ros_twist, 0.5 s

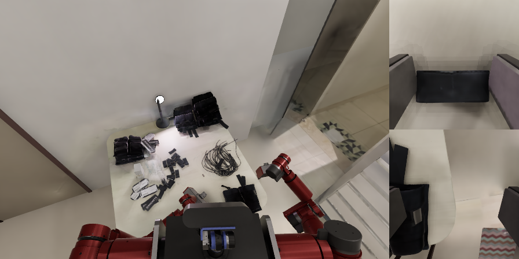R 433 -361 121, 17 3 -98, 18 -98 0, 77. L 330 18 23, 28 -32 -90, -77 -64 0, 55. Camera -85 39 1232, 62 1 -78, -2 -100 -3

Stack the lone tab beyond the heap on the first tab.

right_twist: {linear: {x: 0.000, y: 0.000, z: 0.000}, angular: {x: 0.00, y: 0.00, z: 0.00}}
right_gripper: {position: 0.078}
left_twist: {linear: {x: 0.000, y: 0.001, z: 0.008}, angular: {x: 0.00, y: 0.00, z: 0.02}}
left_gripper: {position: 0.067}
